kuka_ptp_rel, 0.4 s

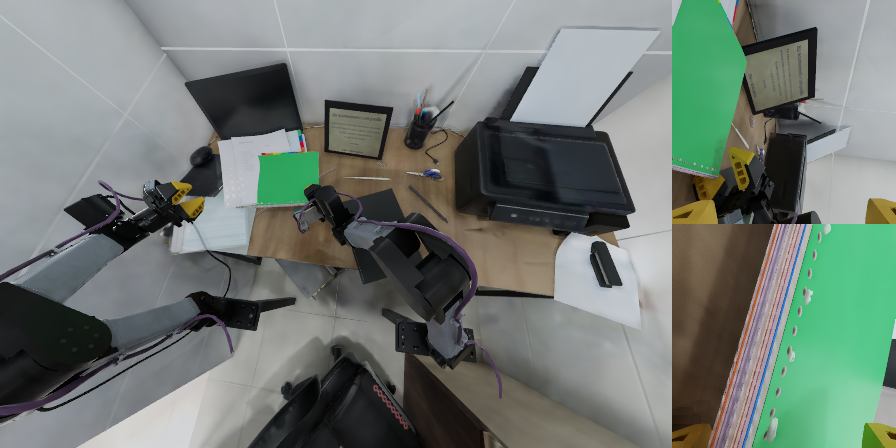R joints 45 128 68 32 -1 -89, 401 95 40, 61 64 -47, 34 32 88, 50. L joints 45 80 40 -8 77 -44, 306 389 190, 80 -58 -17, 16 -7 99, 50. Camera 102 -59 628, 33 9 -94, 11 -99 -6

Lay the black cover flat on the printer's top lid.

R: PTP_REL {A1 1.12, A2 -10.88, A3 -12.31, A4 0.32, A5 3.91, A6 2.20}
R: GRIP(50.0)
L: PTP_REL {A1 0.00, A2 0.00, A3 0.00, A4 0.07, A5 0.00, A6 0.00}
L: GRIP(49.5)
